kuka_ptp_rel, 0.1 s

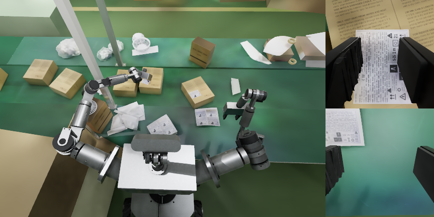R joints 124 -75 -53 -107 11 147 -8, 344 -455 135, 2 0 -100, -3 -100 0, 72. L joints -5 74 24 -49 -98 37 -41, 692 147 113, 50 -17 -85, -33 -94 -1, 36. Camera -190 -36 1198, 48 3 -87, 4 -100 -2

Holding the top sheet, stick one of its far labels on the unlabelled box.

L: PTP_REL {A1 -0.46, A2 -0.23, A3 -0.10, A4 -0.51, A5 -0.03, A6 0.57, A7 0.00}
L: GRIP(57.3)
